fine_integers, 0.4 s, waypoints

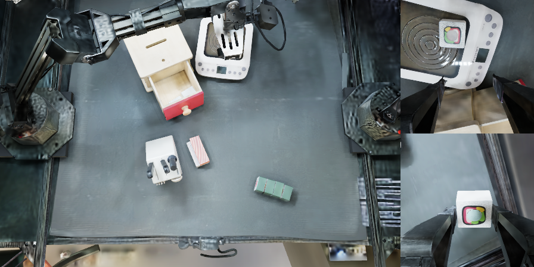R 350 -225 118, 25 11 -96, 92 -34 20, 36. L 173 -44 125, 4 -4 -100, -99 -14 -3, 50. Camera -282 14 964, 26 1 -97, -1 -100 -1
34955,-22476,11768,24989,17688,4137,3599,17263,-4389,12493,23631,-20587,836,5023

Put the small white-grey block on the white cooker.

28139,-11700,9835,22623,21550,895,2961,8625,6534,13123,24616,-15728,-798,4994
